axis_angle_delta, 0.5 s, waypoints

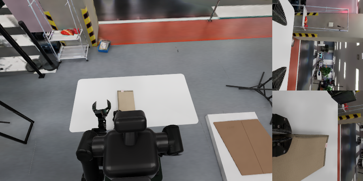R 400 116 44, 86 5 -51, 6 -100 0, 10. L 465 252 175, 99 11 -3, 11 -99 5, 93. Camera -161 -17 1284, 53 -3 -84, -5 -100 0

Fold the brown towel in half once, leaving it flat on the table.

right position: 0.5 0.0 -0.2; rotation: -0.06 -1.00 -0.02 1.0; gripper: 0.0
